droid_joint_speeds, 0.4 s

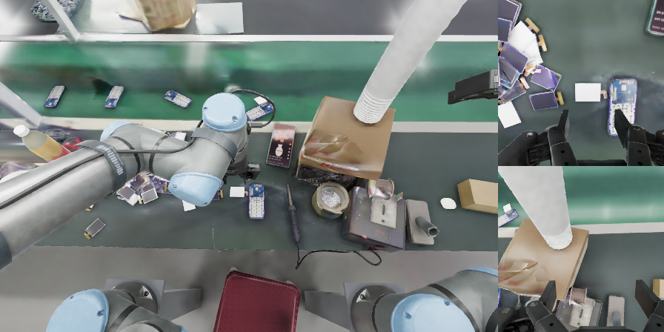R joints -72 -54 -112 -77 81 16, 373 -389 409, 46 -2 -89, -1 -100 1, 87. L joints -111 -89 -125 -55 90 -21, 341 54 103, 0 0 -100, -1 -100 0, 52. Camera 72 7 750, 44 1 -90, 1 -100 -1

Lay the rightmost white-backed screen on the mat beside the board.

done
